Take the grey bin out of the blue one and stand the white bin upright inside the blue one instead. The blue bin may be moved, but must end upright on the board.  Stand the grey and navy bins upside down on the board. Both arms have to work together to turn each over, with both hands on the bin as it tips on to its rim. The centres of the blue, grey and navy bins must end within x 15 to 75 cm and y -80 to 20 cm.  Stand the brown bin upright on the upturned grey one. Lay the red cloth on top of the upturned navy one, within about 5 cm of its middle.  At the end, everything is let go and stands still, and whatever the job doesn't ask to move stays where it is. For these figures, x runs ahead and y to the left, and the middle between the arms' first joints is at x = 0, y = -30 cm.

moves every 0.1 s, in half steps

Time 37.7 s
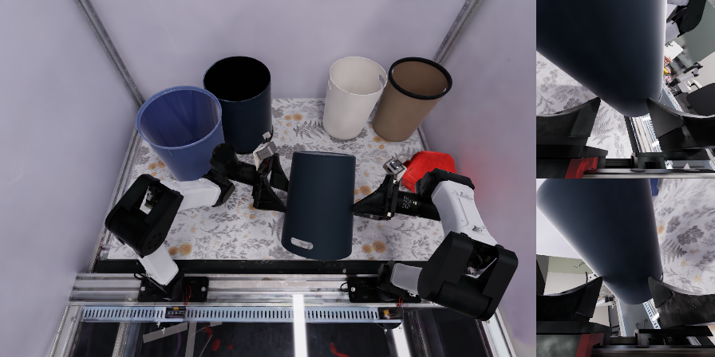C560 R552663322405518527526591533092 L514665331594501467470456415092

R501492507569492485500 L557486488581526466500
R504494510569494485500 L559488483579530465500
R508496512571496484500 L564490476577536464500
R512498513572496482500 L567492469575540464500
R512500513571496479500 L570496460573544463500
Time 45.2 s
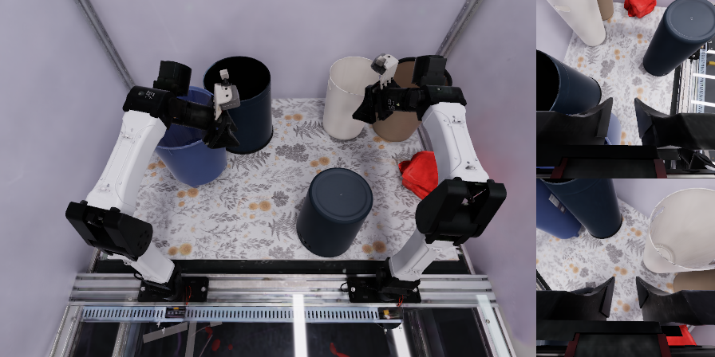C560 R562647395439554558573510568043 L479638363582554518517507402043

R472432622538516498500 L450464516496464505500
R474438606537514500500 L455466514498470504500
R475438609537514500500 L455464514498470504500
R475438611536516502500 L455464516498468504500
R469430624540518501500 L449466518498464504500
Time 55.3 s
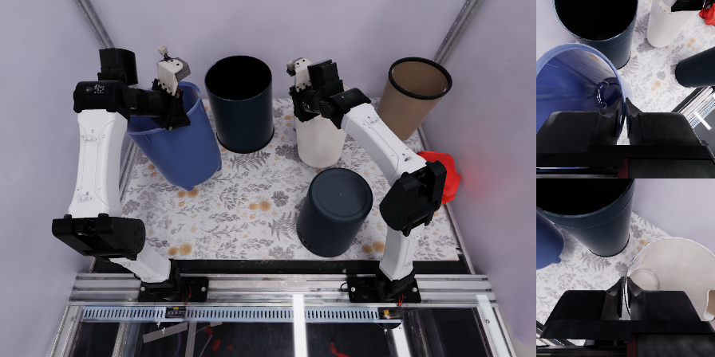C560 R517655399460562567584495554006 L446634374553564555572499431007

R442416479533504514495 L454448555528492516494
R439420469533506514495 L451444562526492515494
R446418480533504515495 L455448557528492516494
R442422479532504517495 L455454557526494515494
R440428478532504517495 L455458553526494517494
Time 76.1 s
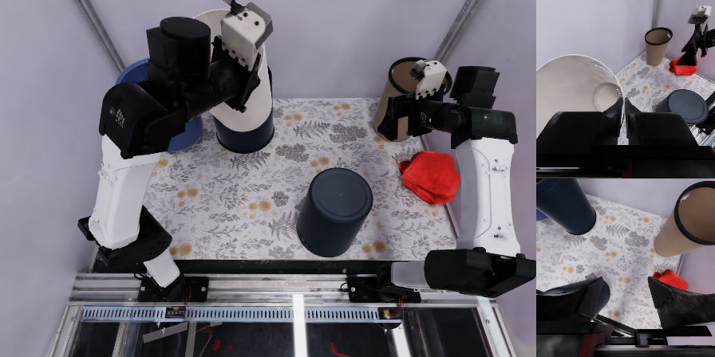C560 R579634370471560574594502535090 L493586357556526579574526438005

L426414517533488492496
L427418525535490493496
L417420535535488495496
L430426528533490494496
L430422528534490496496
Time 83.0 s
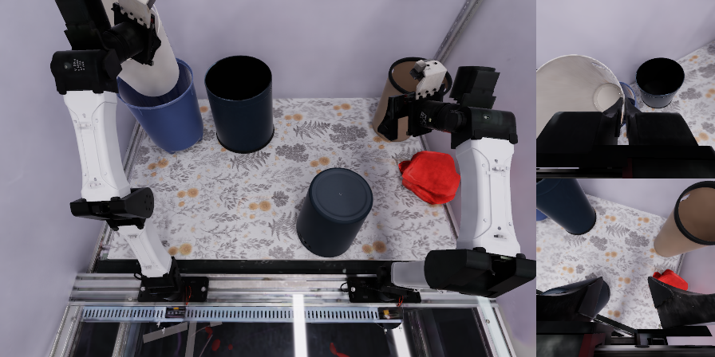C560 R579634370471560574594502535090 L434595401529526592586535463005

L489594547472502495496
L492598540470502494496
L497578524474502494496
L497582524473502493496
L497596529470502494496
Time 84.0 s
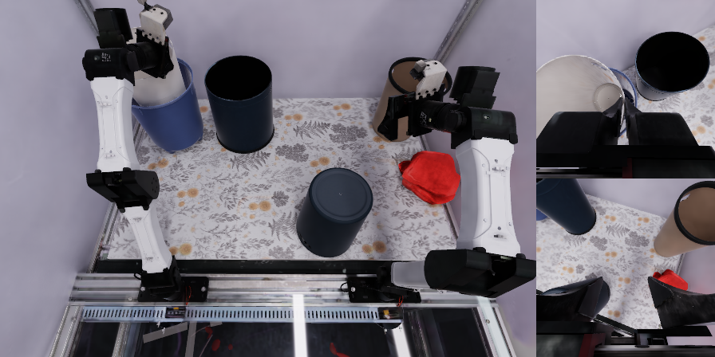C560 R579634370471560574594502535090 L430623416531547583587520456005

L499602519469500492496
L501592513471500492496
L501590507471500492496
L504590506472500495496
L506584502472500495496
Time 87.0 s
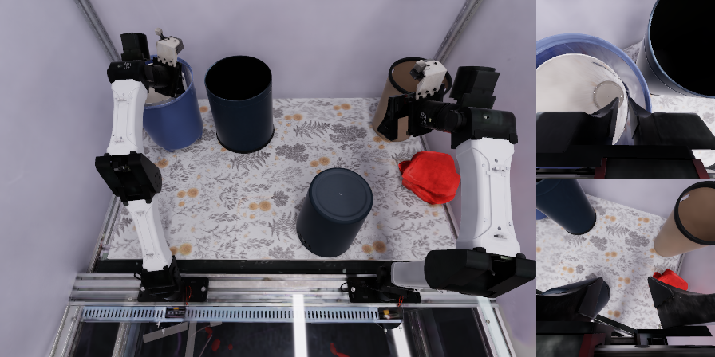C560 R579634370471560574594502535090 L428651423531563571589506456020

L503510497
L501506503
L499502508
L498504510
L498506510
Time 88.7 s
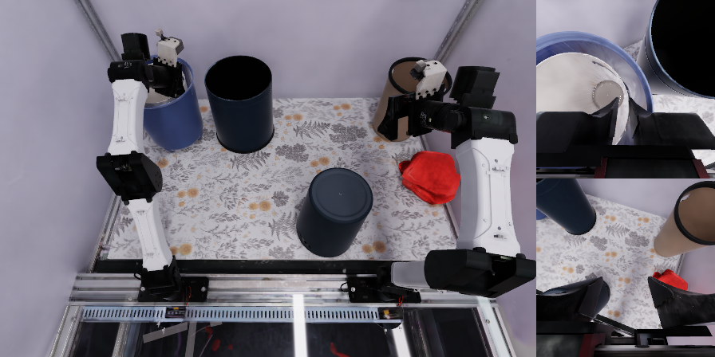C560 R579634370471560574594502535090 L428652424531563571589506456020

L506426496519502490500
L506384490529500488522
L511344489539502483522
L511350489538502485517
L543348485538508485500
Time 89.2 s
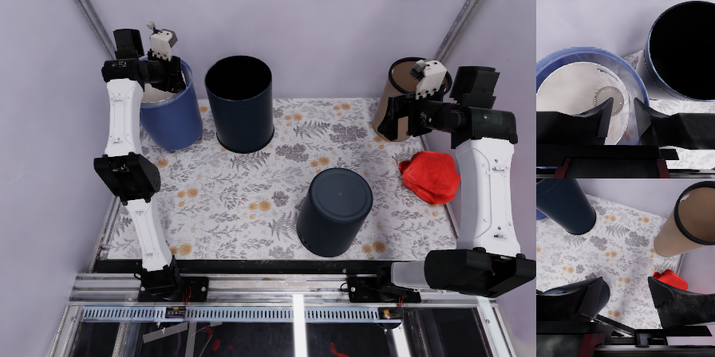C560 R579634370471560574594502535090 L427645425534555576590503457041

L570362483536512486500
L587370483533514488500
L603384486531516489500
L613398483526518489500
L609404482526518489500
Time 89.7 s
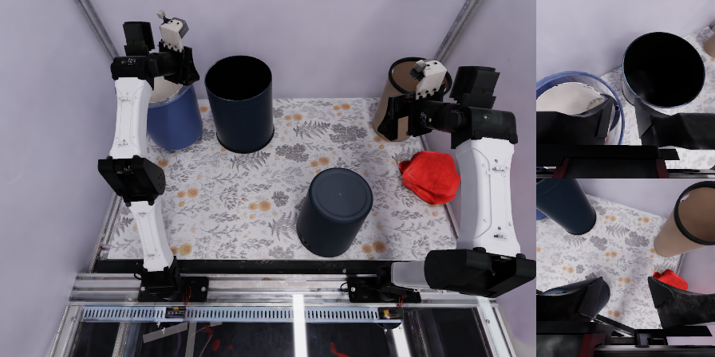C560 R579634370471560574594502535090 L442636425544547577586502450042

L574408483523512490500
L570414483523512492500
L575420481521512491500
L592420481523514492500
L574422483523512492500
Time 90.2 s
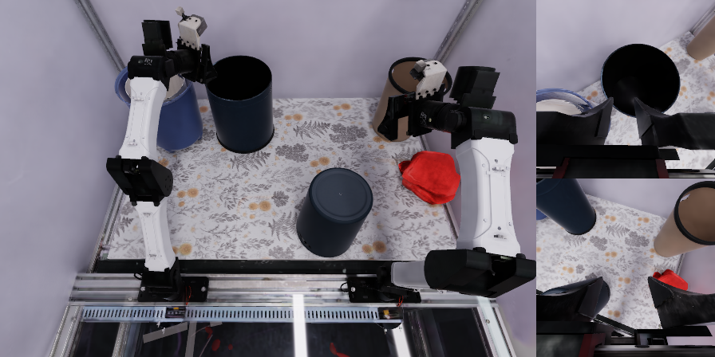C560 R579634370471560574594502535090 L457634424552543574582500443042

L578430482521512491500
L576436483519510490500
L586442481517512490500
L563438482518508492500
L572442482518510492500
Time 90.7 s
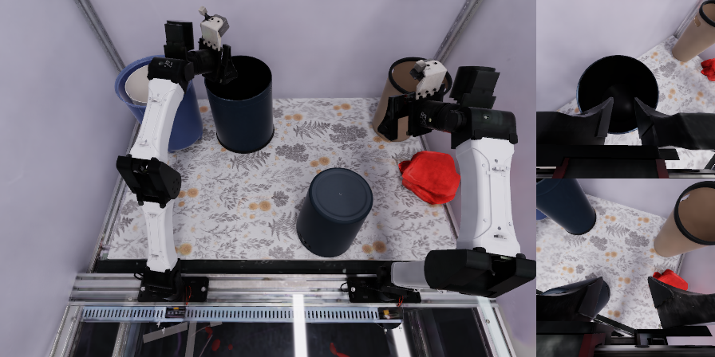C560 R579634370471560574594502535090 L472633423559539570576500436042

L574450483516510492500
L582456484515510491500
L564456487514508493500
L567464488514508493500
L561476494513506494500
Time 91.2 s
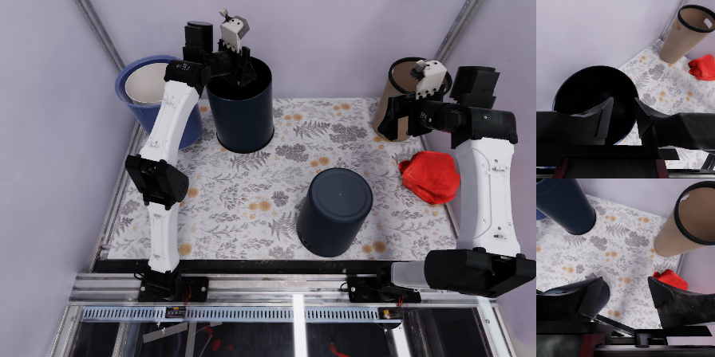C560 R579634370471560574594502535090 L486631420566536566571500429042

L562484497511506494500
L552492500509504495500
L541500499505502498500
L528506505
L517514507502498501500
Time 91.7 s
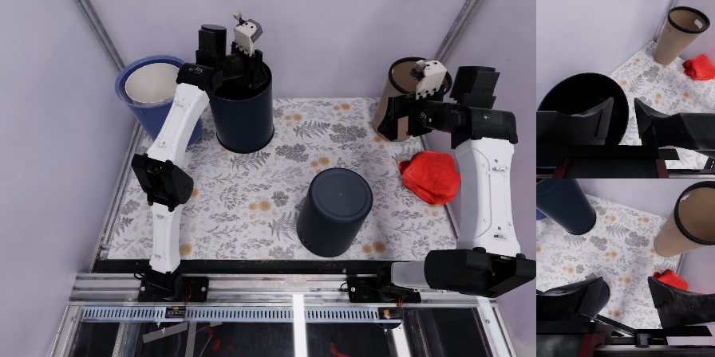C560 R579634370471560574594502535090 L495633418569535563568500426042

L512514507
L513506505
L511498505
L507492503506498500500
L504484502508498501500
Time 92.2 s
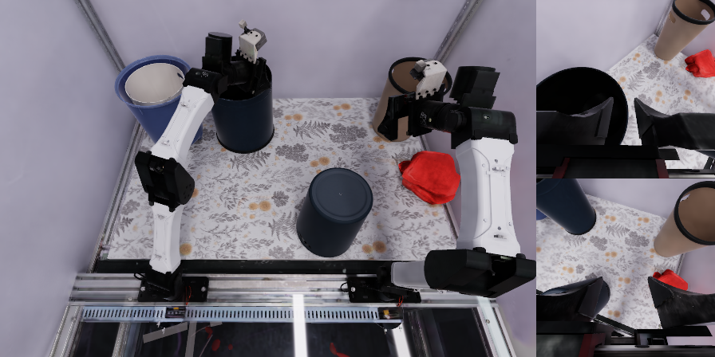C560 R579634370471560574594502535090 L496640419569538562567498426042

L501484503508498501500
L501484503508498501500
L501482503507498499500
L501482503506498500500
L501482503506498500500
L501482503507498499500
L501482503509498499500
L502482501507498499500
L502482501506498500500
L501480498506500500500
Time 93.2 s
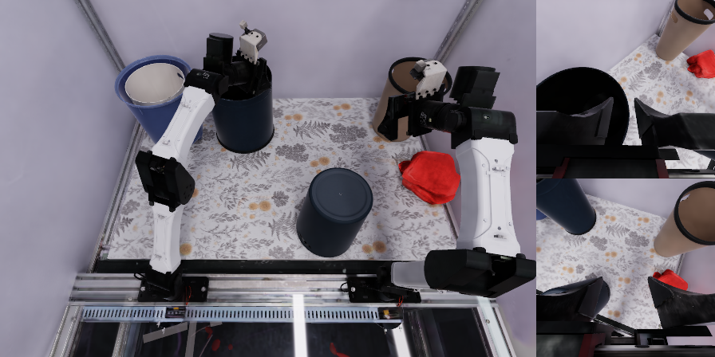C560 R579634370471560574594502535090 L496640420568538563568499427042

L502480496
L499480497
L499480497
L499480497
L499482497
L499482497
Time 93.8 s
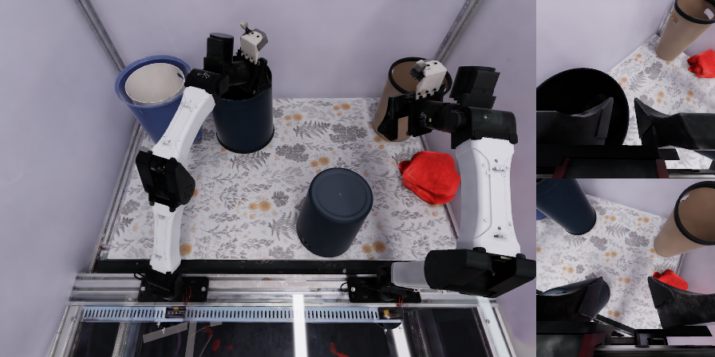C560 R579634370471560574594502535090 L496640420568538563568500427042

L499484497
L499486497
L499488497
L499492497
L499492497
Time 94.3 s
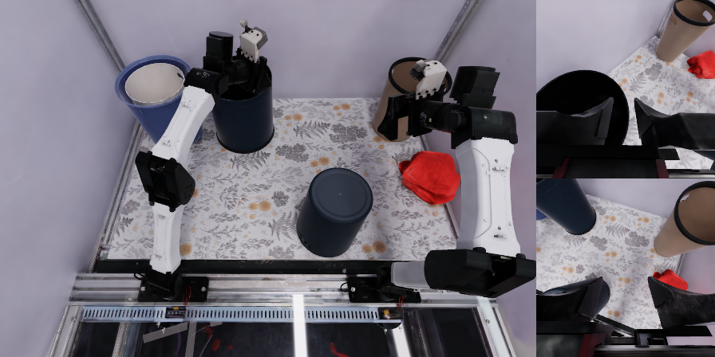C560 R579634370471560574594502535090 L496638420568537564568501427042

L499496497
L499498497
hold
hold
L501504498
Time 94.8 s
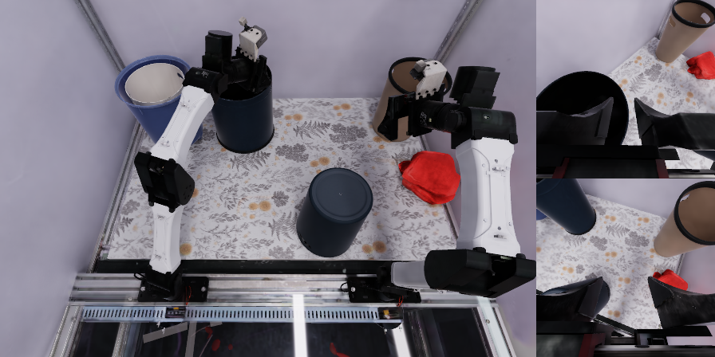C560 R579634370471560574594502535090 L496637419568536564568501427042

L500506500
L500508500
L500508500
L503518499496500500500
L507526499495500502500
L510542497491500505500
L512552496490500509500
L512556496490500509500
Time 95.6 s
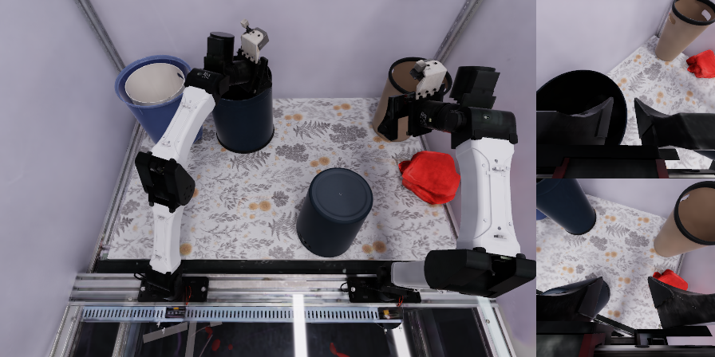C560 R579634370471560574594502535090 L497639419568537563568501426042

L507552499490498509500
L502558501487498510500
L497554503490496509500
L497558503487498510500
L497562503487498510500
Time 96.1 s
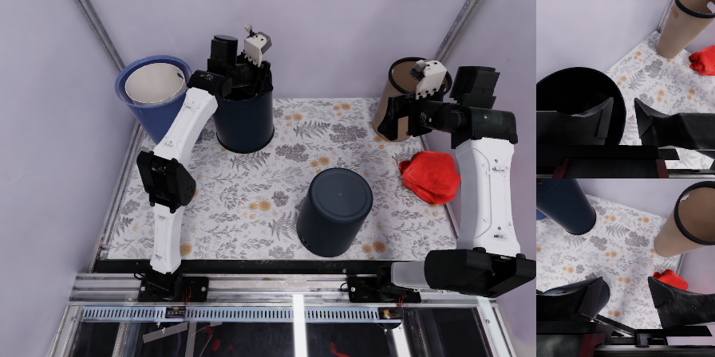C560 R579634370471560574594502535090 L498642418567540563568502426042

L499558502487498510500
L499562502485498509500
L501566503485498511500
L501566503485498509500
L501562503485498509500
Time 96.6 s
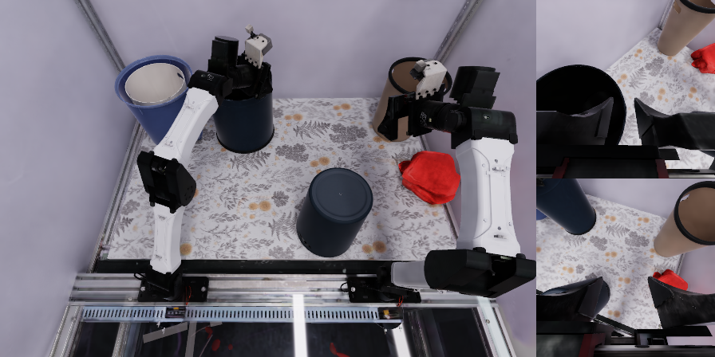C560 R579634370471560574594502535090 L498643418566542563568503427042

L502558505486498507500
L502558505486498507500
L502558505487500506500
L504554506489500506500
L504552506489500506500
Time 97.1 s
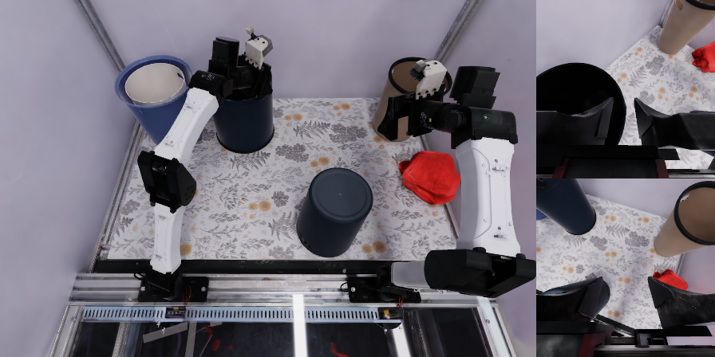C560 R579634370471560574594502535090 L498645418565544562568502427042

L502548505490500504500
L501532503492500503500
L497506501
L498488499
L497484501
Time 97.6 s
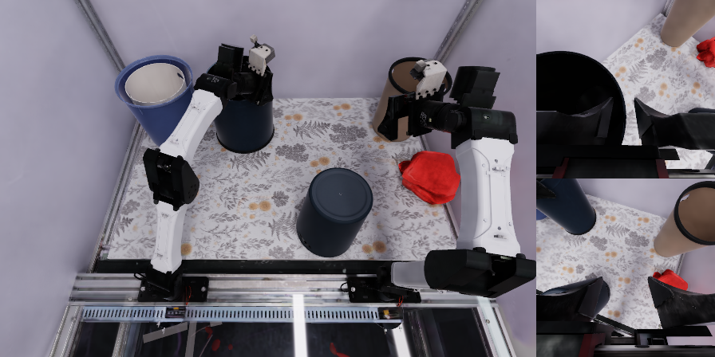C560 R579634370471560574594502535090 L498652418564549559568500426042

L499484502
L499484502
L499486502
L498492499
L498498499
hold
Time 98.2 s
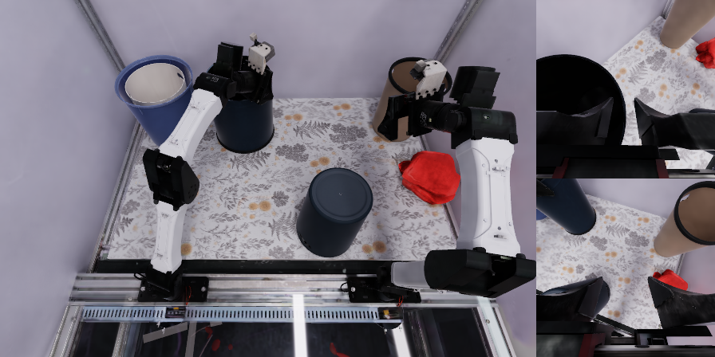C560 R579634370471560574594502535090 L498650419565548560568500426042

L498498499500500500460
L500498500500500500460
L501498498500500500471
L502498496500500500494
L500498500500500500495
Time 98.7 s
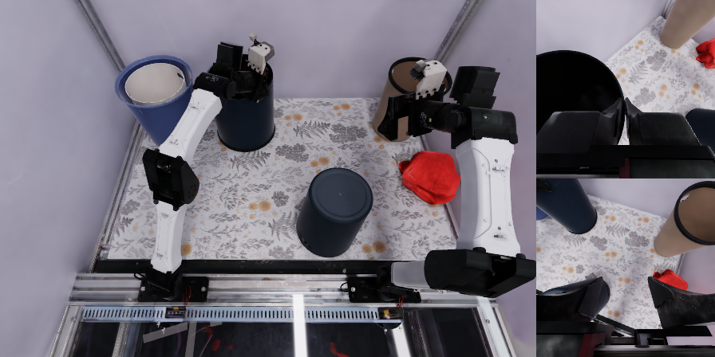C560 R579634370471560574594502535090 L498650419564548560568500427006

L500498500500500500495
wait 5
L500486500504500495495
L501472503507500492495
L500448494512500492495
L504424484514500493495
L508390458519502495495
L509356435523502496495
L508358438523502496495
L508362449526502493495
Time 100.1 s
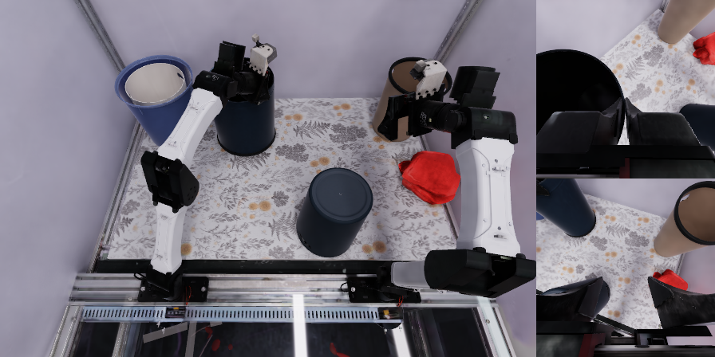C560 R579634370471560574594502535090 L499649412563553557567498426006

L509356445531504493495
L503362467536502491495
L504354452537502494495
L504358463538502492495
L508354449540504492494
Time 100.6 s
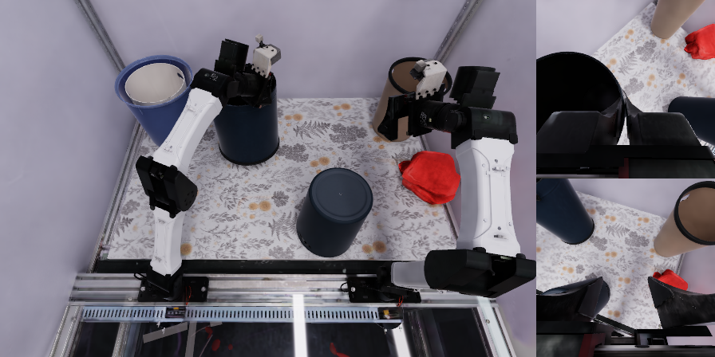C560 R579634370471560574594502535090 L501645404563556554566497425007

L505362465541504491494
L508370449538504492494
L511372435536506491494
L515378422533508492494
L518380412534508490494
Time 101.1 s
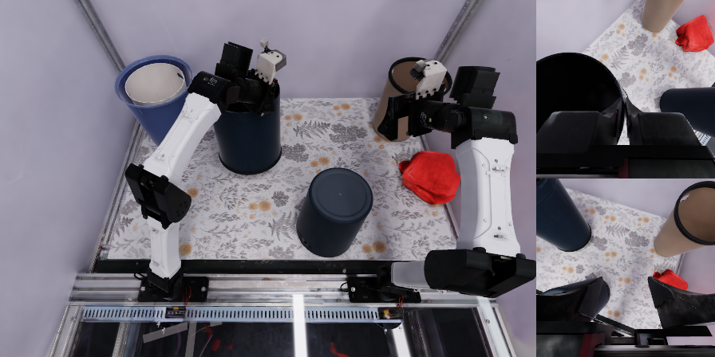C560 R579634370471560574594502535090 L502642393564558551564497423007

L521384411534510490494
L520394413533508488494
L518400419533508488494
L516410424533506488494
L516416429532504485494
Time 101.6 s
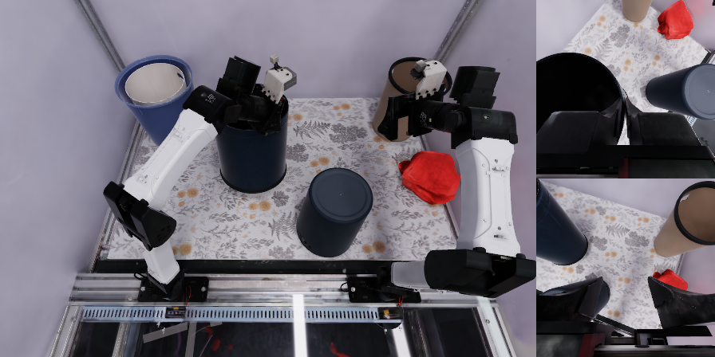C560 R579634370471560574594502535090 L507639370567561543556496417007

L517422431533504483494
L519426432534504481494
L520426441534504479494
L521436448537504478494
L523446455537504478494
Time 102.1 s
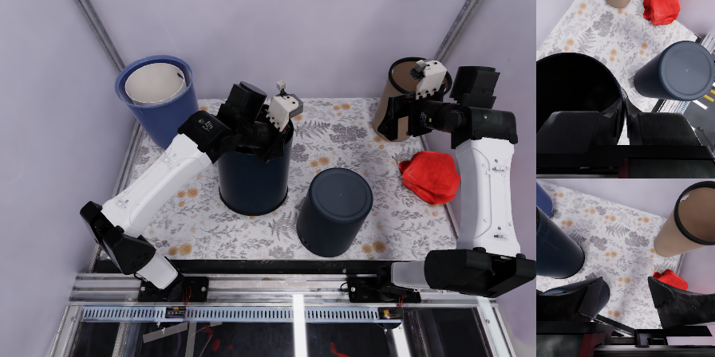C560 R579634370471560574594502535090 L509642353568563537551496414007

L520444478535502478494
L520458489533502477494
L521466502534500475494
L520466508534500475494
L518478509528500479494
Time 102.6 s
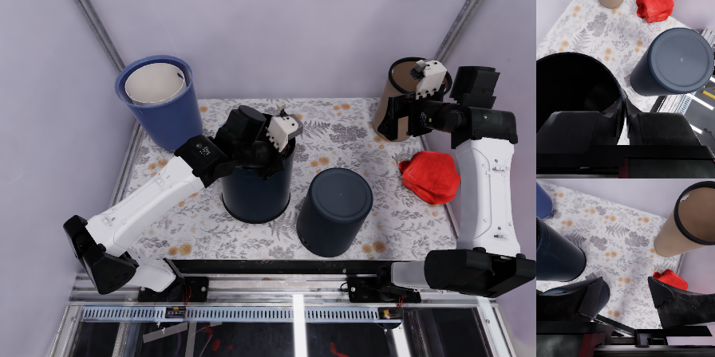C560 R579634370471560574594502535090 L509646344570560538548499412007

L519484512525502482494
L521488513522502483494
L517492511519502484494
L515494510517502485494
L513492510516502487494
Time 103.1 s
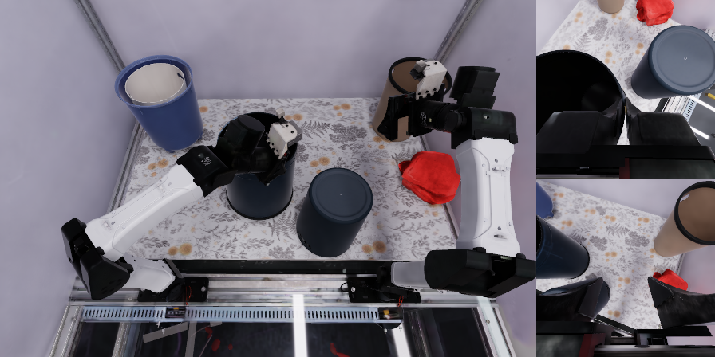C560 R579634370471560574594502535090 L510649344572556540548502412006

L511492509513502488495
L511492509513502488495
L510494508513502490495
L509498506513504490495
L509500506511504489495
